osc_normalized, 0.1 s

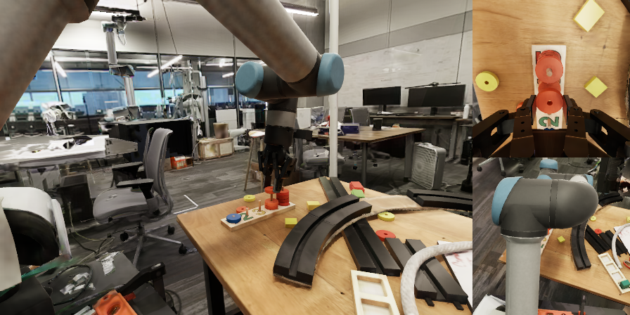R 615 233 82, -21 1 -98, -9 -100 1, 33. Camera 162 -228 302, 58 79 -22, 80 -60 -5

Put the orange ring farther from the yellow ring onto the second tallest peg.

[0.002, -0.002, -0.004, 0.000, 0.000, 0.000, 0.59]
